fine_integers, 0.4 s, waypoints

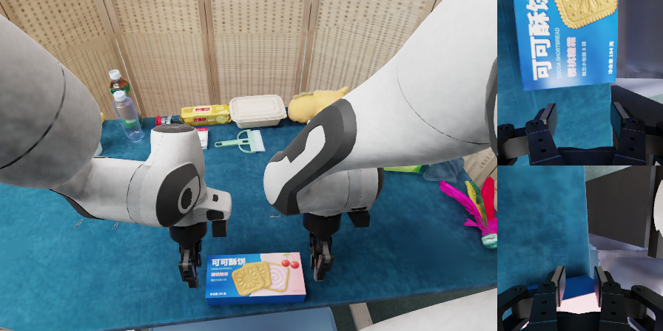R 229 -182 76, -42 0 -91, -91 1 42, 28. L 231 84 77, -34 0 -94, -94 0 34, 50. Camera -52 -32 728, 67 -1 -74, -3 -100 -1
22925,-18217,7607,19692,-19861,-4381,2824,23128,8383,7657,20324,-20345,-3597,5017

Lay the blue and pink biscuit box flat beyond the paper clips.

22716,-17148,3487,19621,-19996,-4398,2819,23277,7838,3390,20145,-20548,-3637,5000
